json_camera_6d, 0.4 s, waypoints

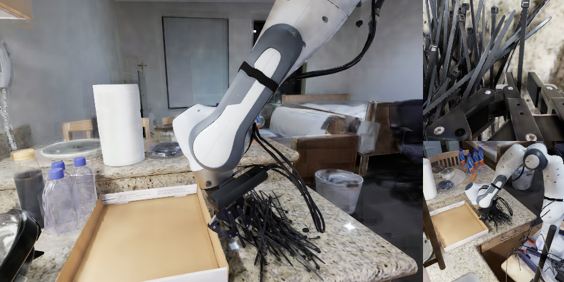R 82 243 567, 41 90 16, -81 44 -38, 19. Camera 394, -2 -97 -24
{"arm": {"position": [0.082, 0.243, 0.567], "rotation": [0.414, -0.024, -0.910, -0.813, 0.439, -0.382], "gripper": 0.019}}

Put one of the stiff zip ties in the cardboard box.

{"arm": {"position": [0.083, 0.239, 0.566], "rotation": [0.417, -0.019, -0.909, -0.812, 0.440, -0.382], "gripper": 0.019}}
